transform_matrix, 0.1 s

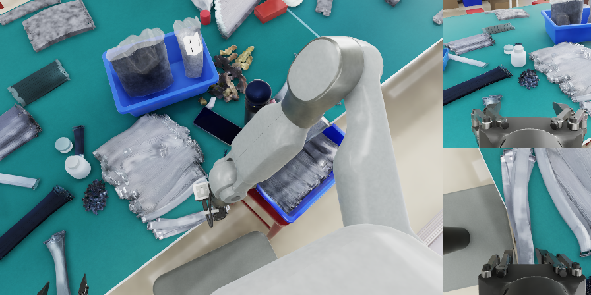R 333 -71 27, 3 15 -99, 98 -19 0, 39. L 298 336 180, 78 -21 -58, -24 -97 2, 89. Camera 116 1 1051, 36 -17 -92, -42 -91 0
right matrix: 0.192 0.981 0.029 0.333 0.970 -0.194 0.149 -0.071 0.152 0.000 -0.988 0.027; gripper: 0.039
left matrix: 0.572 -0.239 0.785 0.298 -0.123 -0.971 -0.206 0.336 0.811 0.021 -0.584 0.180; gripper: 0.089

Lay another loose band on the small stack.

right matrix: 0.193 0.981 0.028 0.333 0.969 -0.195 0.151 -0.070 0.153 -0.002 -0.988 0.032; gripper: 0.040
